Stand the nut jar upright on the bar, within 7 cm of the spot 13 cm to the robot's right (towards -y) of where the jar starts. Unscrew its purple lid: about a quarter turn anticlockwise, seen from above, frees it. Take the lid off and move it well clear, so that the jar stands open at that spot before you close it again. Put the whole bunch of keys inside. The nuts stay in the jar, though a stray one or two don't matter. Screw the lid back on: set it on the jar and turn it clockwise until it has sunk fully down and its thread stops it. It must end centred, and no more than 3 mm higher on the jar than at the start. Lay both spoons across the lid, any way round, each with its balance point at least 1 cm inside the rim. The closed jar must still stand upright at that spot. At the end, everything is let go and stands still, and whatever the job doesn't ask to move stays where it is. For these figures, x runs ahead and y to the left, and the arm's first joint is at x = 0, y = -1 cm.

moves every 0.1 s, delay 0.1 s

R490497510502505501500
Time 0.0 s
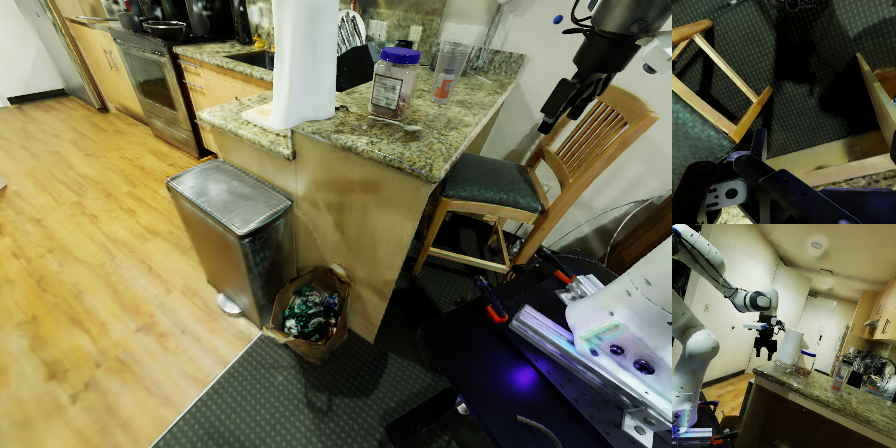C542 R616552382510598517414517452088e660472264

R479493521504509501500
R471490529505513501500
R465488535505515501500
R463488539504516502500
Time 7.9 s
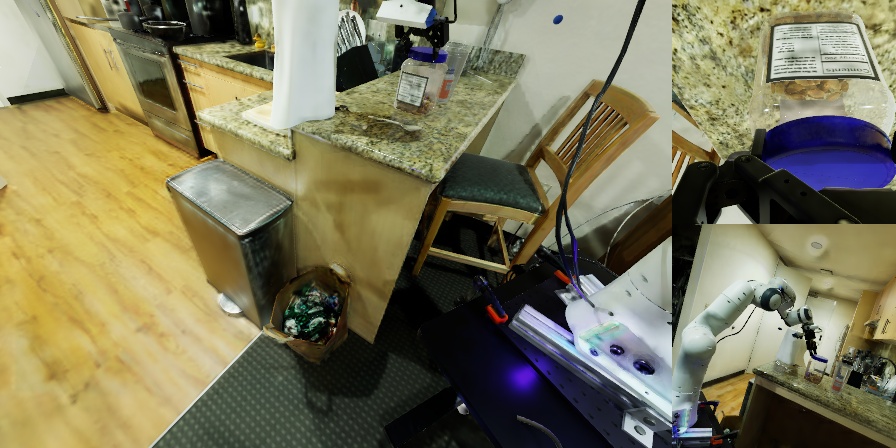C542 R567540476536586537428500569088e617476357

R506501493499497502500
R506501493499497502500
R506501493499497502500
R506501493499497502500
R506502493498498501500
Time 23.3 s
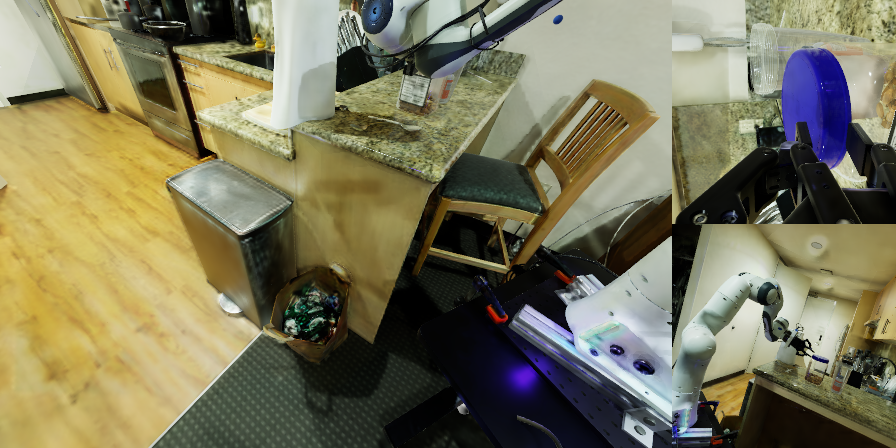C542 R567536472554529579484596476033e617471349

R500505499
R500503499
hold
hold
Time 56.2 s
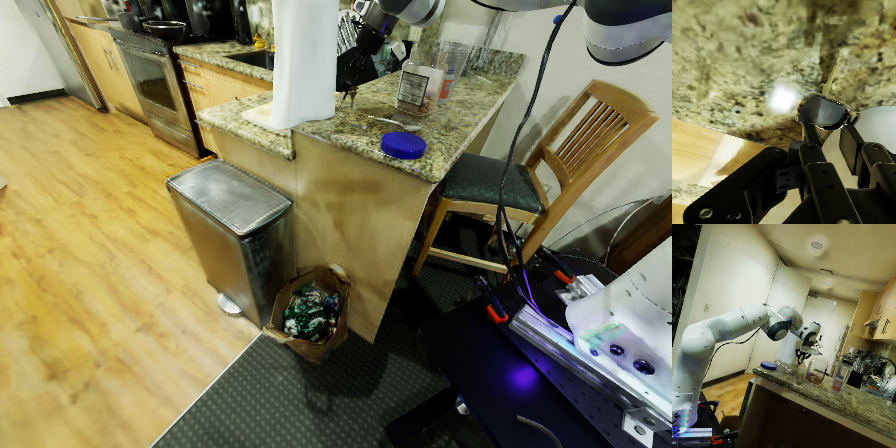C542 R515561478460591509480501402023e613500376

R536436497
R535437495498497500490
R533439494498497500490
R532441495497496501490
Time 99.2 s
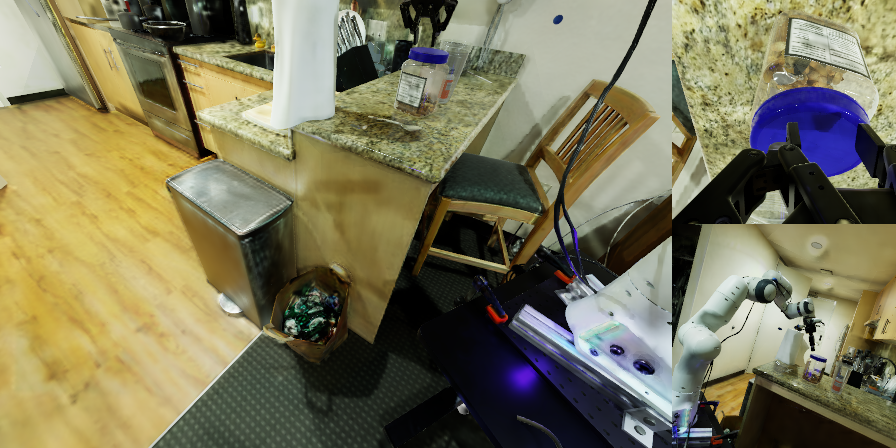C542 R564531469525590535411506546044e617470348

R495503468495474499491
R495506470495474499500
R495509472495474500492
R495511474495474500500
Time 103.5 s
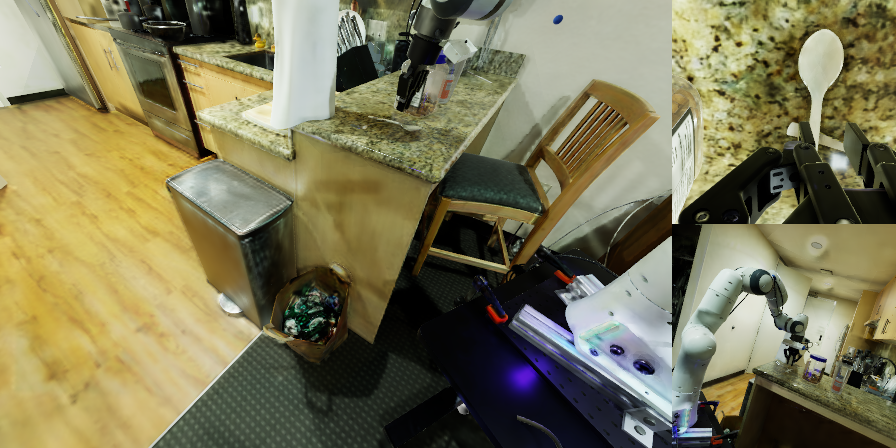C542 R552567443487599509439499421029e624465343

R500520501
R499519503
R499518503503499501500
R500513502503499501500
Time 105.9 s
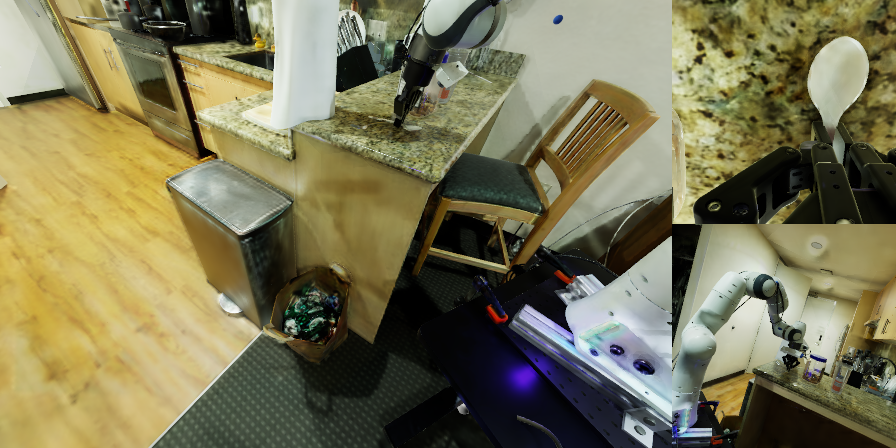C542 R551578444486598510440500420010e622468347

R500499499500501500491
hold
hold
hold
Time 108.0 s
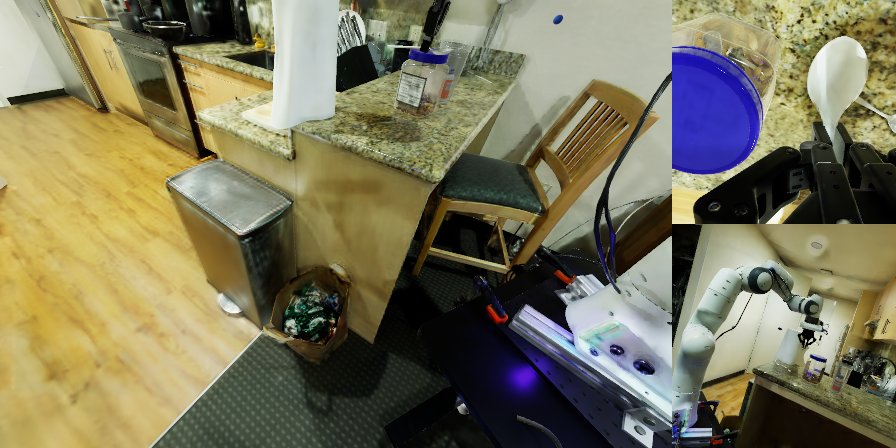C542 R562529457486598511456504410010e626465344

R511497548496490502491
R505504537496492502491
R504507533496493502491
R504507528497493502491
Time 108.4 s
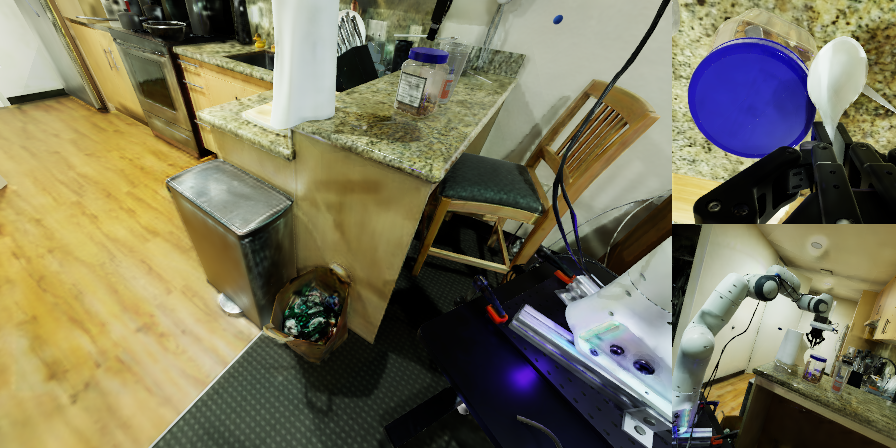C542 R567527467486599509461503408010e626469352

R505506526497494502491
R506505523497494502491
R505508519498495502491
R503510515498496501491
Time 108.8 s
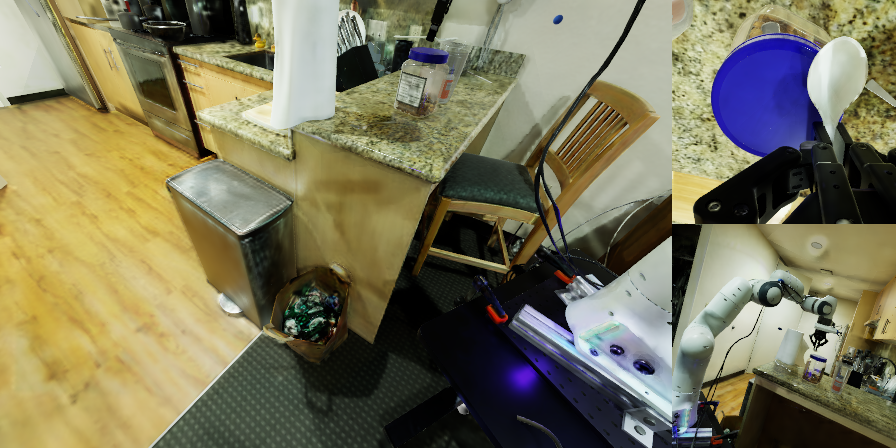C542 R568528472485599508464502407010e625473357

R502512512498496501491
R501512510498496501491
R501513509498496501491
R501513508499497501491
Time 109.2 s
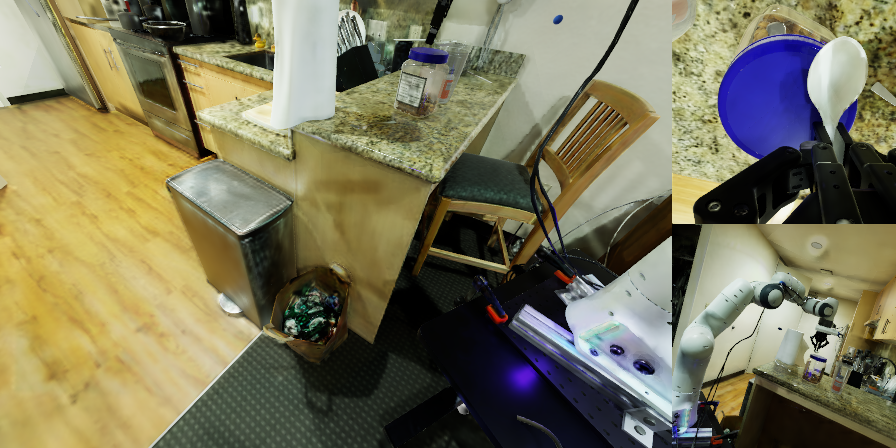C542 R569531473485599507465501406010e625475359

R501511508499497501491
R501509508499497502491
R501507508499497502491
R501506508500497502491
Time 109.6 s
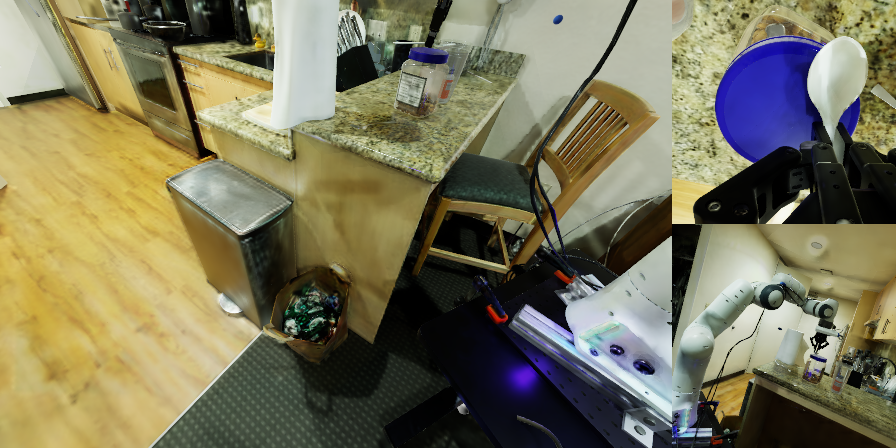C542 R569532473485599506465500406010e625475359

R501506508500497502491
R501506508500497502491
R501506507
R499504505
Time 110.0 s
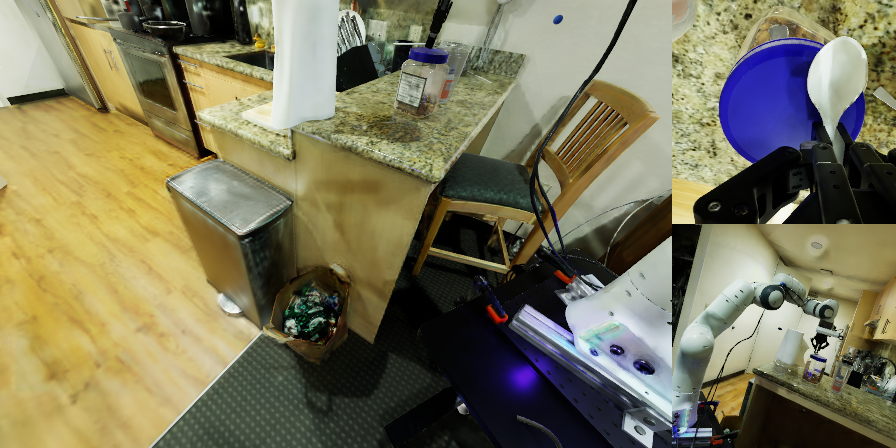C542 R570533475485599506467501406010e625476360

R497501503
R495498501
R496497500
R497498499
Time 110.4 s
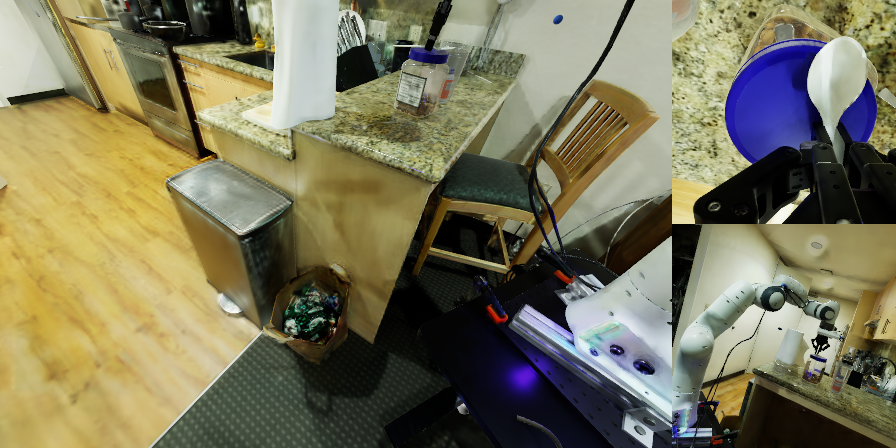C542 R569534476484598506467500405010e625476361

hold
hold
hold
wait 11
R501500499499501499514
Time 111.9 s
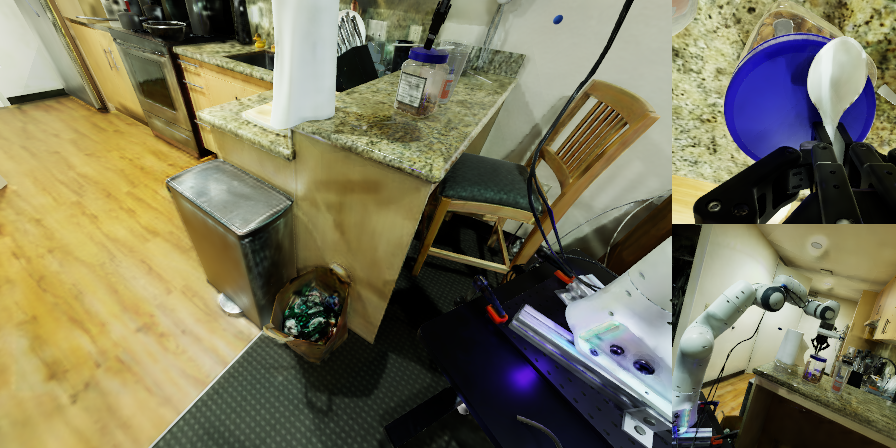C542 R569534476483598506468500405010e625476361

R501500499499501500512
R500500500500501500512
R500499501
hold
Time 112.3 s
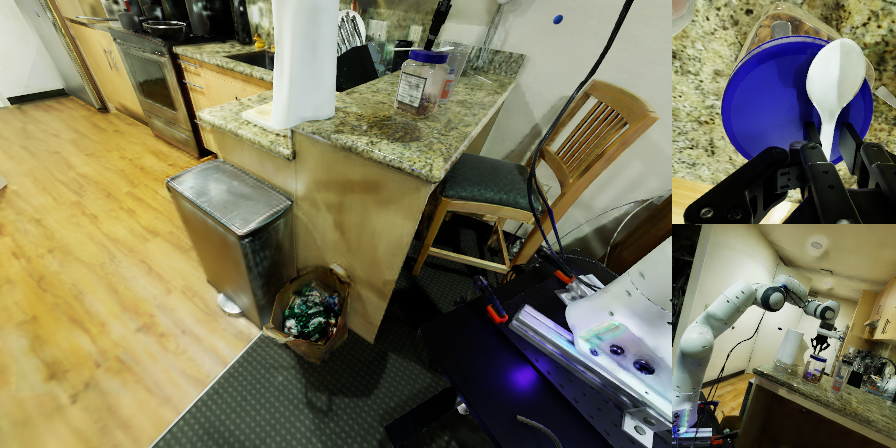C542 R569534475483598505467499405022e625476361

hold
R499487500
R499475499500499500500
R488476488500493500500
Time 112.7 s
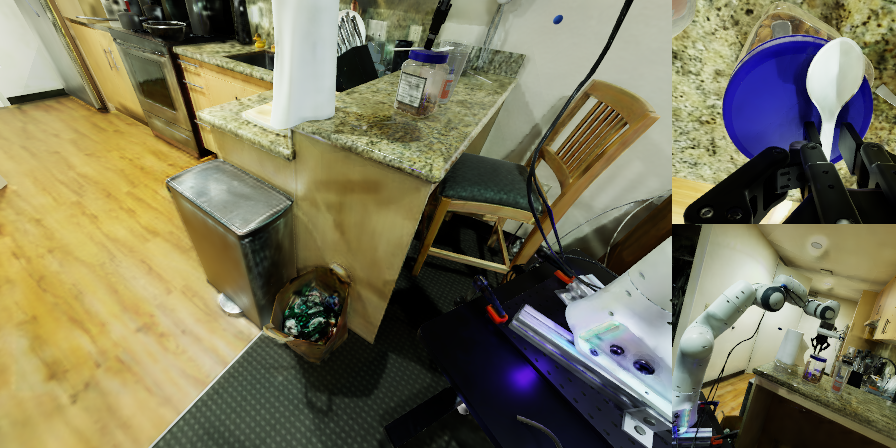C542 R569532475483598505467499406022e625476361

R476482478500487500500
R473491476500486499500
R470500471500483499505
R471505468501480499505
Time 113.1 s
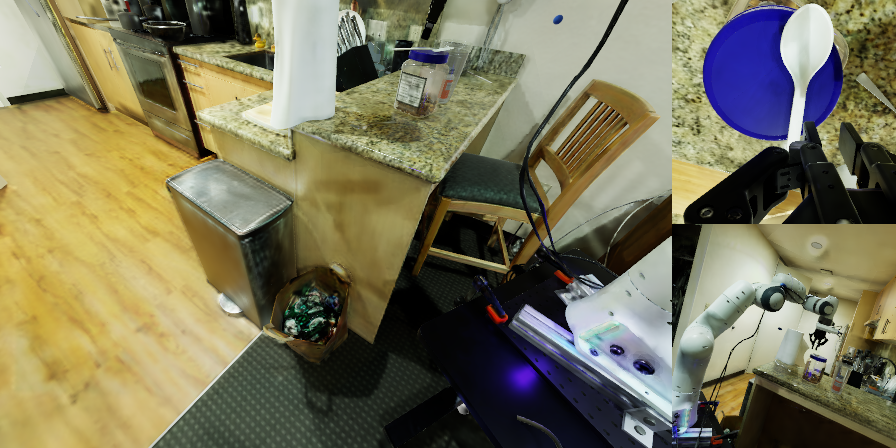C542 R563527471482598503475499403022e624476360

R476507469501481499500
R479515467501480498500
R480521467502479499500
R483522472502481499500
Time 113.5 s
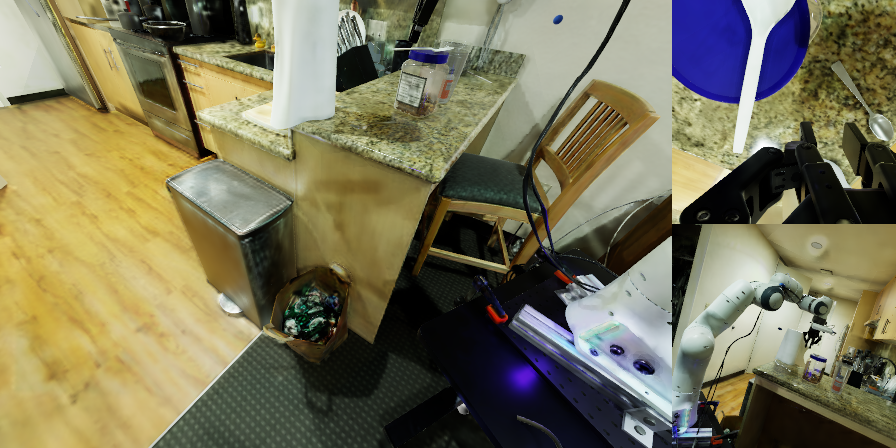C542 R553529463482598499492498400027e622475359

R484527473502480499500
R484531474503480499500
R485531476503481500500
R485534475503480500500
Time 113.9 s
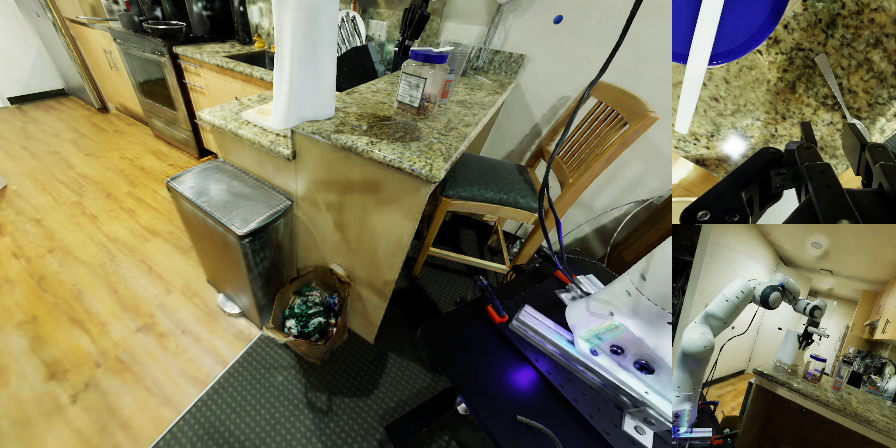C542 R546537456482598495510497401027e621474357

R486536475503480500500
R487535476503481500500
R487536475503480500500
R487535476503480500500
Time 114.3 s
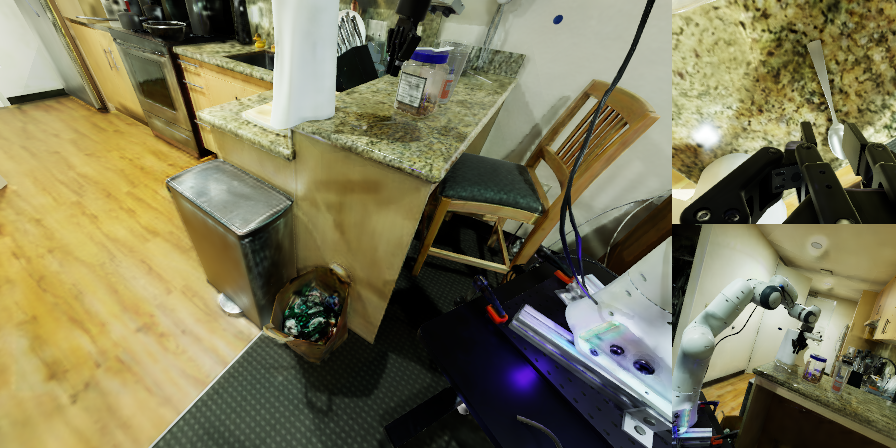C542 R540549449483598491530497405027e620474356

R487533478504481500500
R491525484504485500500
R493522487504487499500
R494520490504488499500
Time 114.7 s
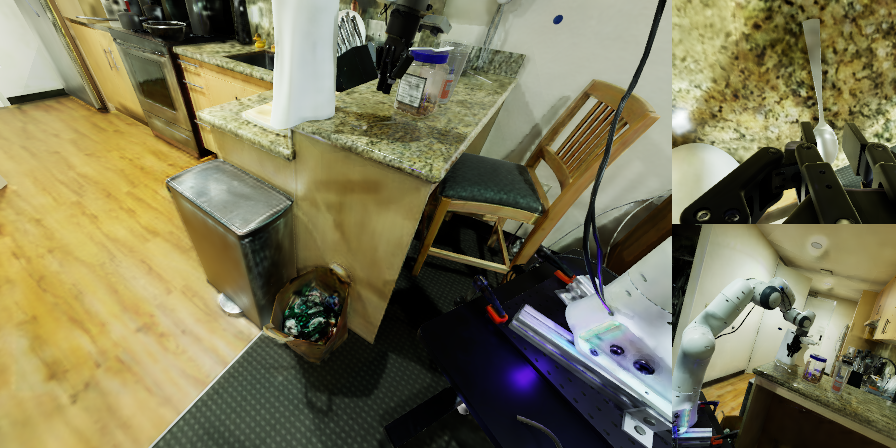C542 R536556443483598489542497409027e619474356

R495519492504489499500
R495518494504490499500
R496515496504491500500
R497513497504492500500
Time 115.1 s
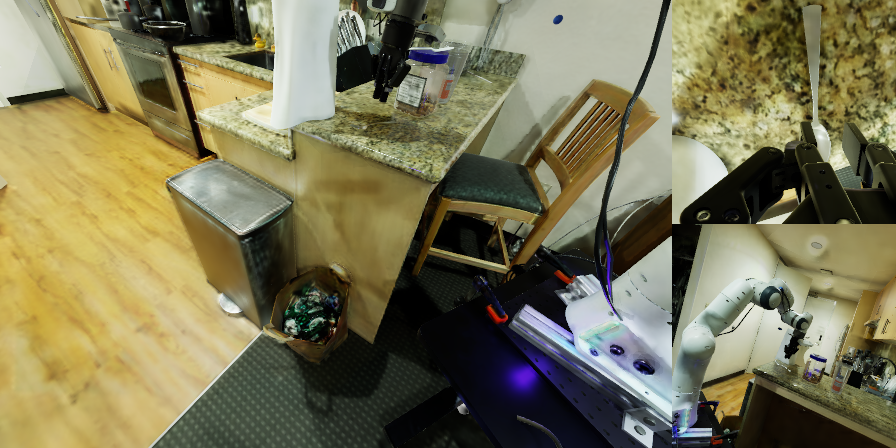C542 R534560441484598488548497413027e619474356

R497512498504492500500
R497512497503493499500
R497512497503493499500
R497512498503493499500
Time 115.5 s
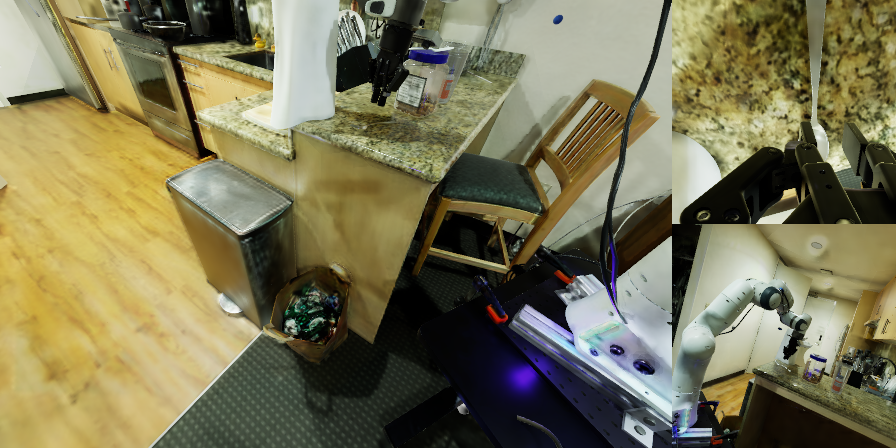C542 R533563439484598487552497415027e618475356

R497511498504493499500
R498509500504494499500
R498507500504495500500
R499506501504496500500
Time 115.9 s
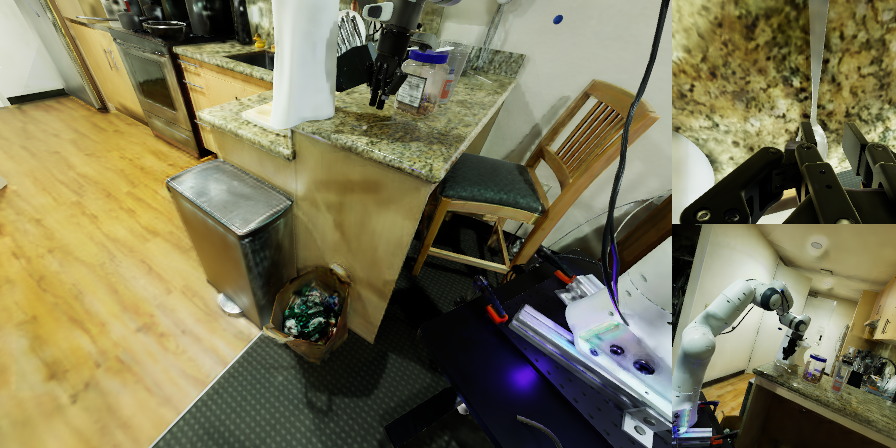C542 R532564438485598487555497416027e618475356

R500505501504496500500
R500505501503496499500
R501505501503496499500
R501504500503497499500
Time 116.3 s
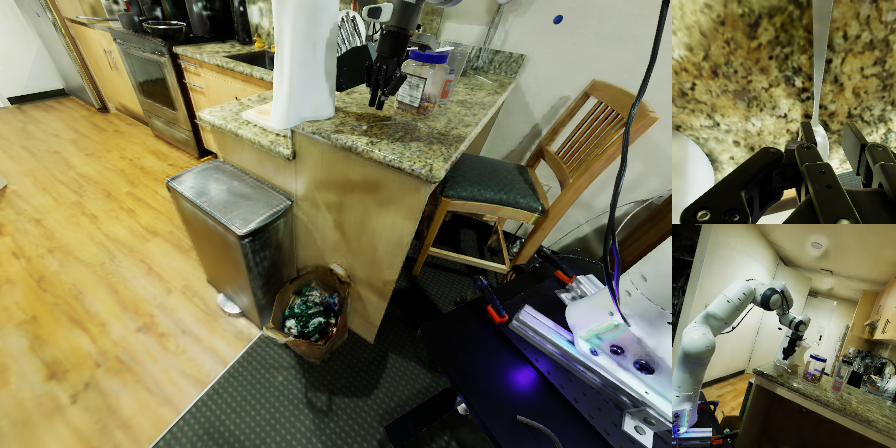C542 R532565439485598488556498417027e618475356

R500503500
hold
hold
R502498500
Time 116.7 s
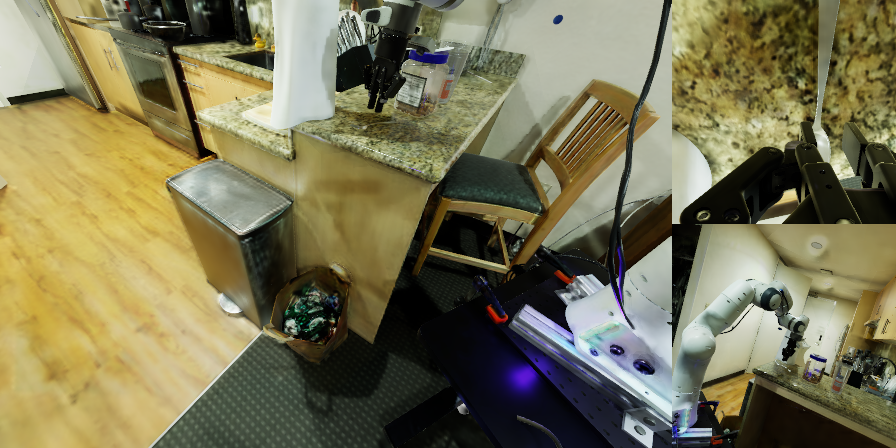C542 R531566439486598489558500418027e618475356

R502498500
R502498500
R502498500
R502498500
R502499500
R502500500
hold
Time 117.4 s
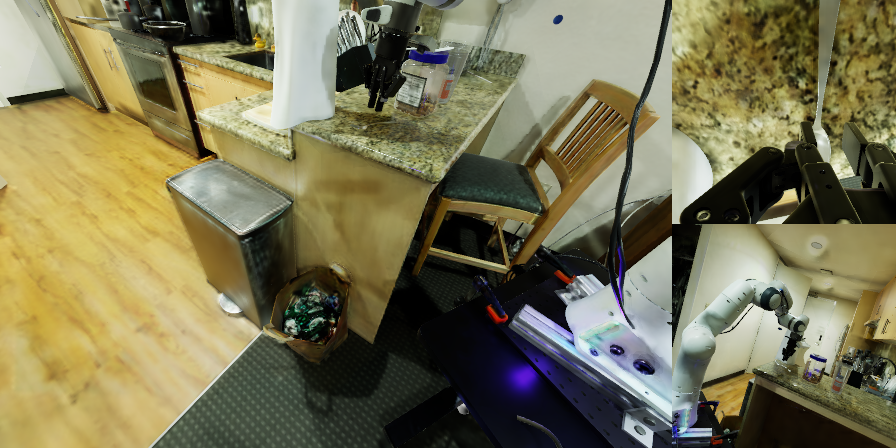C542 R532566439486598490558500418027e618475356

hold
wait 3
R499509498
R498516498
R498517498
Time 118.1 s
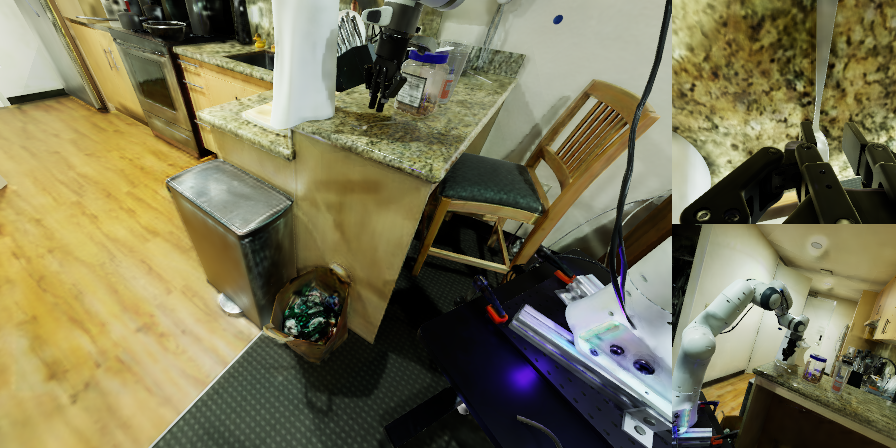C542 R532567438486599490558499418027e618475356

R497519499
R496519501
R495518502
R495514503
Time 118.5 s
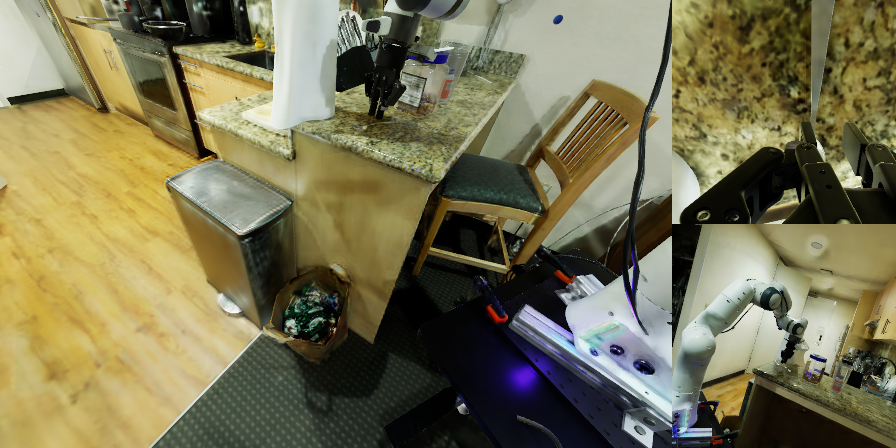C542 R532571437487599489557499418027e617475356

R494513503
R494513504
R494512504
R494513504
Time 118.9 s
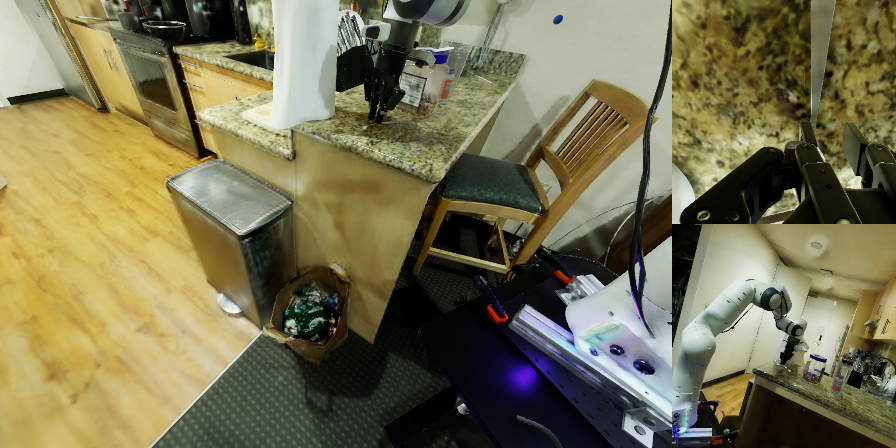C542 R532573437487599490557499418027e617475356

R494514504
R494513504
R494511504
R494508504
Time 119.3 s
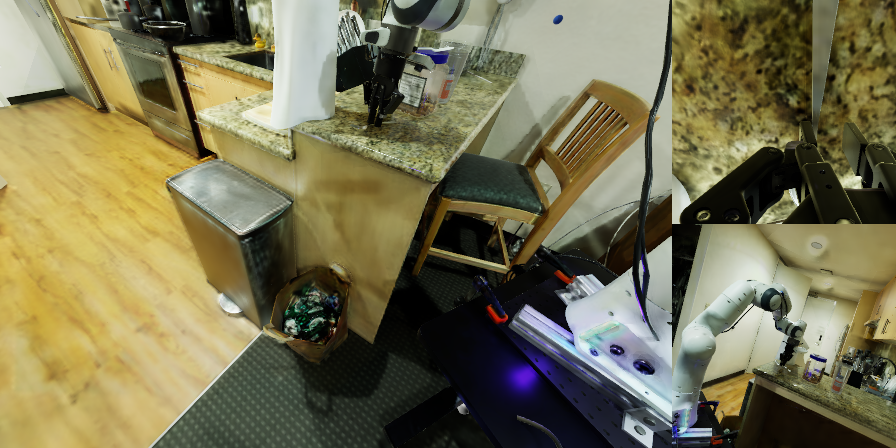C542 R532576437487599490558499418027e617476357

R494506504
R494505504
R494505504
R495504503
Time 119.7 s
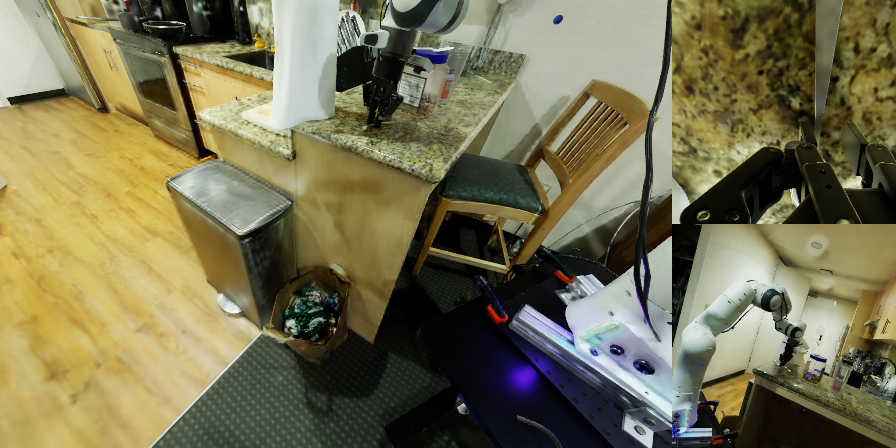C542 R532577437486599490558500418027e617476357

R496501503
R497499503
R498499502
hold
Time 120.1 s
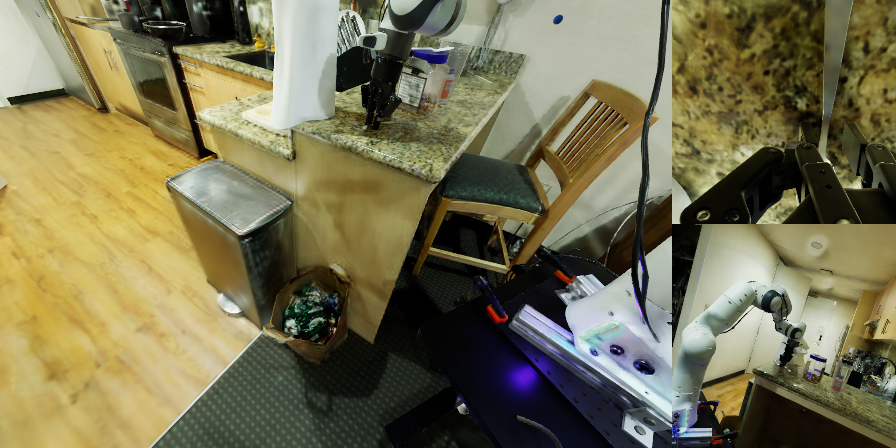C542 R531578438486598490558500418027e616477358

hold
hold
R501499499
R501499498
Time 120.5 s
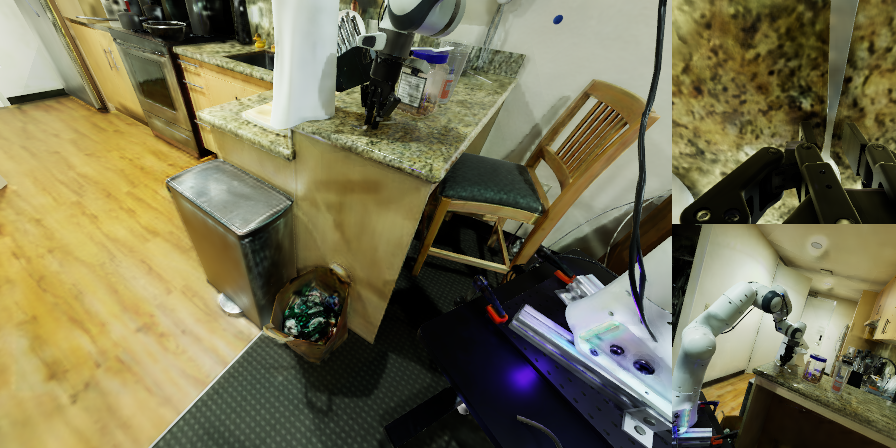C542 R531578438486598490558500418027e616477358

R501499498
R501499498
R501499498
R501499499
R501499499
hold
R501499499500501500473
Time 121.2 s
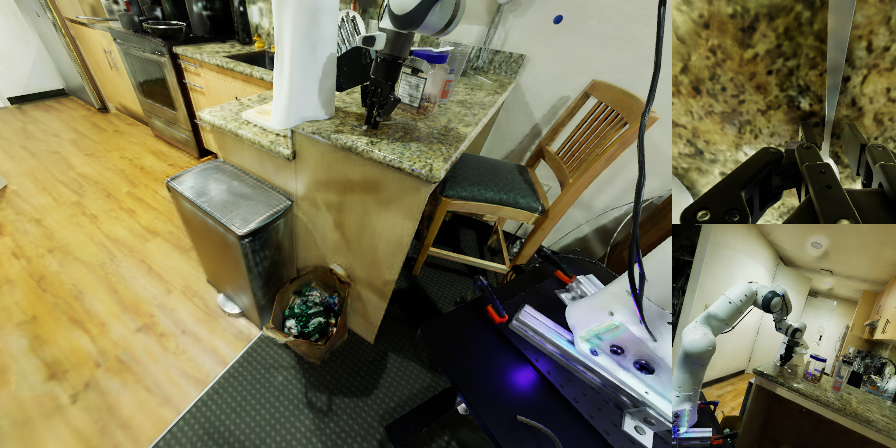C542 R531578438486598490557500418027e616477358

R501500499500501500473
R501500499500501500477
R501500499500500500487
R501500499500500500494
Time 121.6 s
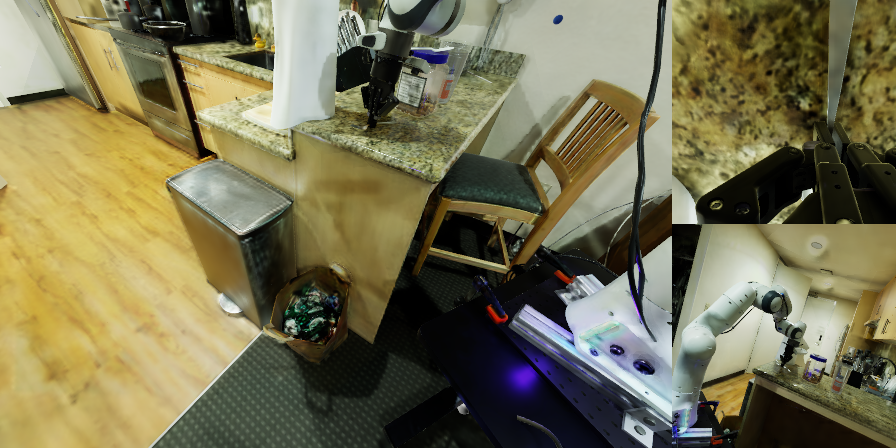C542 R531578438486598490557500418006e616477358

R501500499500500500494
R501500499500500500494
R501500499
R501500499
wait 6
R508478507500506500494
R515457516500512500494
R522438523500516501494
R525425528500519501494
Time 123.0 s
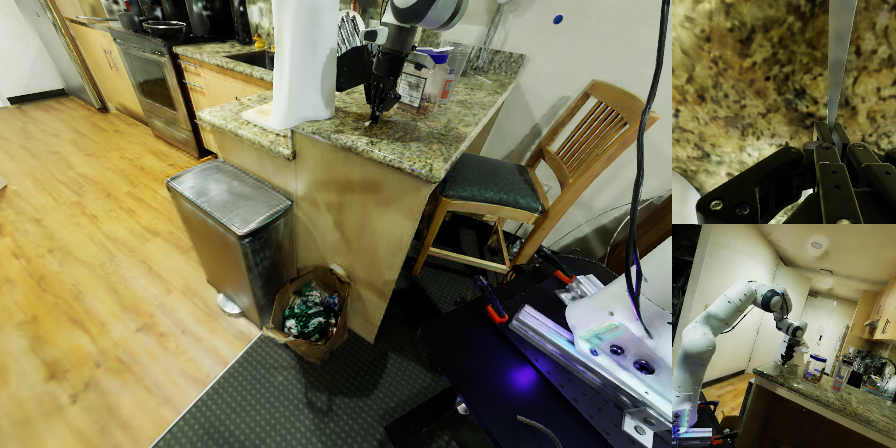C542 R533573440486599491552499414006e617476357

R525422529499520502494
R523424528499520502494
R520428527499520502494
R519430528498520502494
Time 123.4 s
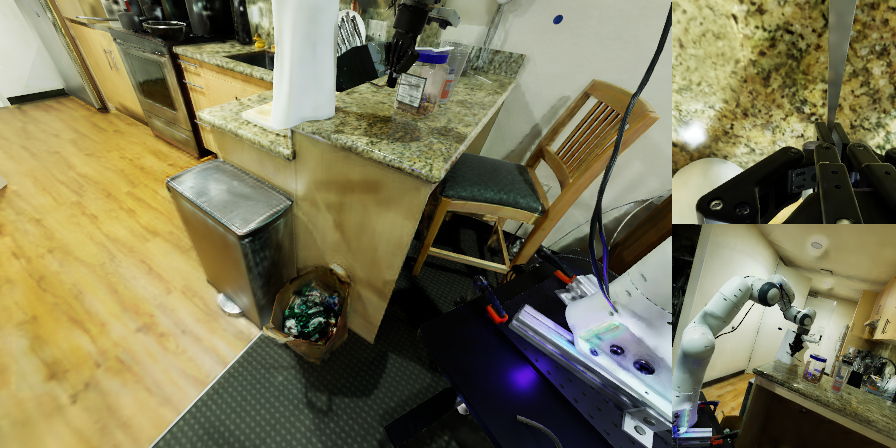C542 R542550448485599495534500406006e621472353

R519434530498520502494
R520437533498520503494
R524447538498520503494
R527456543498520503494
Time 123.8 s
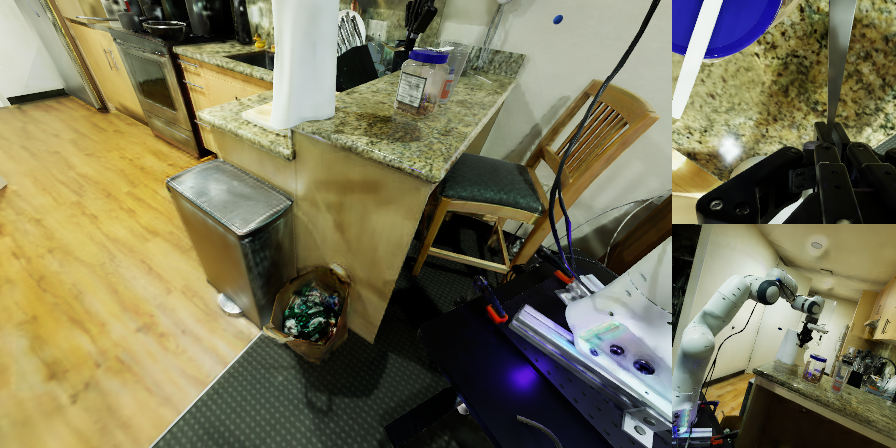C542 R551529455486599499513501401006e622471353

R526473546498518503494
R525486548498516504494
R523495547498514503494
R523501546498513503494
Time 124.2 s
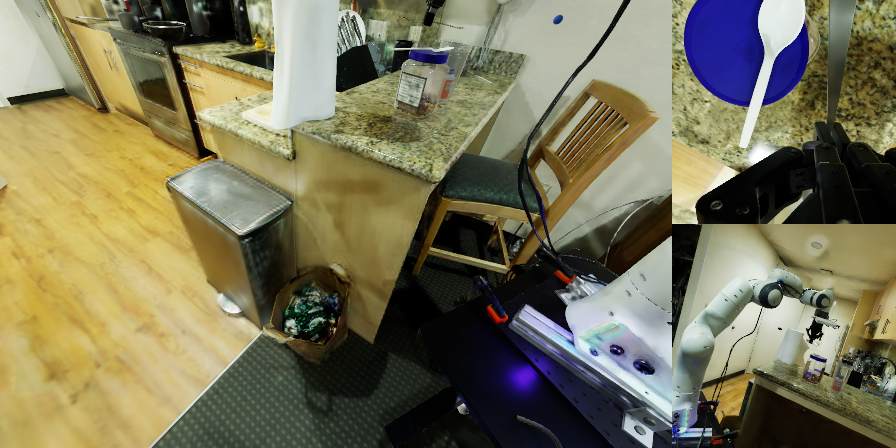C542 R562519465485599502495501400006e623474358

R523503546499513503494
R523504544499512503494
R523510542500513502494
R520515539500513502494
